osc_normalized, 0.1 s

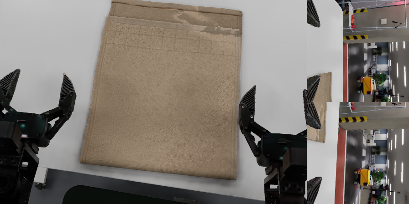R 441 -200 146, 99 6 -11, 7 -100 4, 90. L 407 269 119, 99 7 -14, 7 -100 -1, 90. Camera 148 -2 841, 29 5 -95, 17 -99 0

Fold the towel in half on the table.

[-0.048, 0.010, -0.025, -0.055, 0.058, 0.081, -0.01, -0.039, -0.010, -0.018, 0.051, 0.065, -0.078, -0.03]
